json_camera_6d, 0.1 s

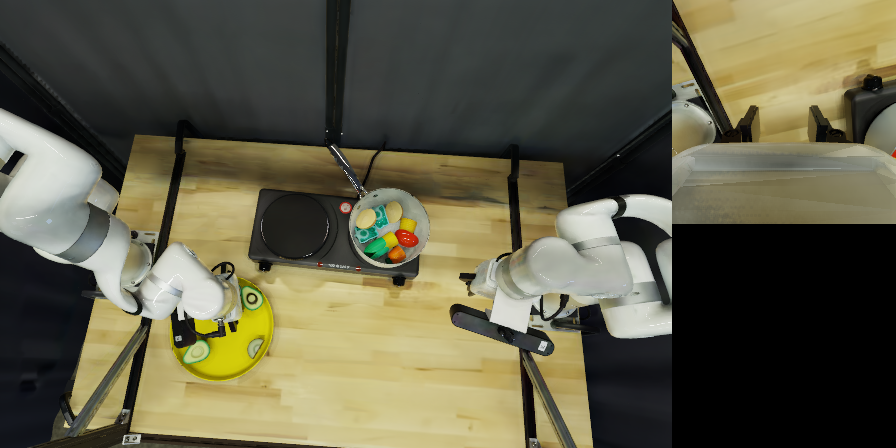R 308 143 884, -1 31 95, -94 -32 9, 46. L -249 180 1049, -4 16 99, 19 97 -15, 65. Camera 1084, 1 -31 -95
{"right": {"position": [0.308, 0.143, 0.884], "rotation": [-0.329, 0.897, -0.296, -0.944, -0.315, 0.094], "gripper": 0.046}, "left": {"position": [-0.249, 0.180, 1.049], "rotation": [0.982, -0.177, 0.068, 0.186, 0.971, -0.152], "gripper": 0.065}}

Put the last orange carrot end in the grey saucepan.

{"right": {"position": [0.308, 0.143, 0.884], "rotation": [-0.328, 0.897, -0.297, -0.945, -0.315, 0.093], "gripper": 0.046}, "left": {"position": [-0.254, 0.180, 1.050], "rotation": [0.981, -0.178, 0.072, 0.187, 0.971, -0.150], "gripper": 0.065}}
